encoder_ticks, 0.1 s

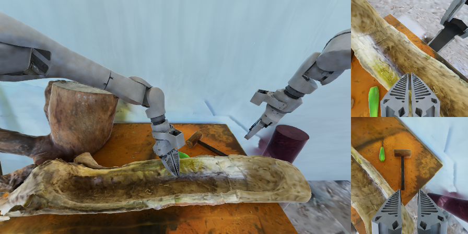R joints 83 -69 -156 -110 69 -53 31, 380 -343 206, 30 17 -94, 74 -66 12, 59. L joints -45 32 132 -105 -43 2 -55, 239 17 95, -26 -27 -93, -73 68 1, 4. Base. Camera -117 24 581, 87 -1 -50, -1 -100 1
2997,1266,270,792,2839,1444,2403,59,1541,2416,3554,856,1560,2073,1425,4,0,0,2048

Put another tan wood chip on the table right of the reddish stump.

2997,1266,270,792,2839,1444,2403,60,1523,2421,3554,840,1560,2079,1422,2,0,0,2048
